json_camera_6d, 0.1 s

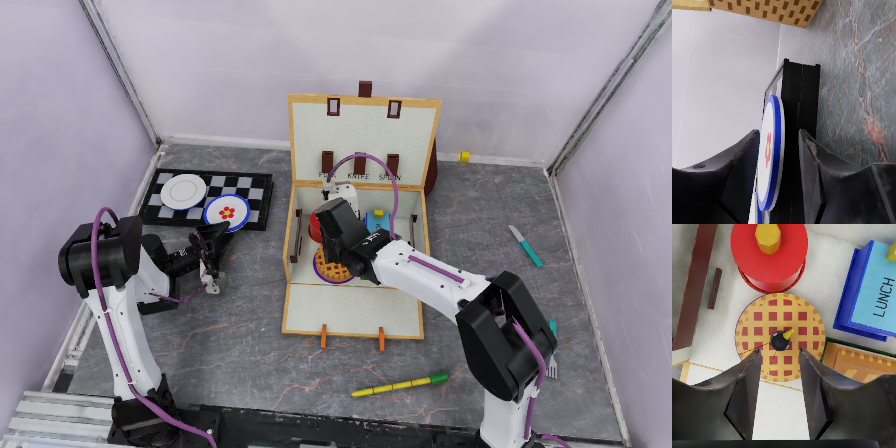R 7 47 906, -16 -20 97, 98 -17 13, 35. L -262 19 990, 85 -40 35, 6 73 68, 33. Camera 884, 2 -55 -83
{"right": {"position": [0.007, 0.047, 0.906], "rotation": [-0.139, -0.966, -0.219, 0.977, -0.170, 0.129], "gripper": 0.035}, "left": {"position": [-0.262, 0.019, 0.990], "rotation": [0.525, 0.552, -0.648, 0.062, 0.734, 0.676], "gripper": 0.033}}

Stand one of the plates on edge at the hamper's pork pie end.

{"right": {"position": [0.007, 0.047, 0.906], "rotation": [-0.139, -0.966, -0.219, 0.977, -0.170, 0.127], "gripper": 0.035}, "left": {"position": [-0.262, 0.017, 0.991], "rotation": [0.526, 0.554, -0.645, 0.062, 0.731, 0.679], "gripper": 0.032}}
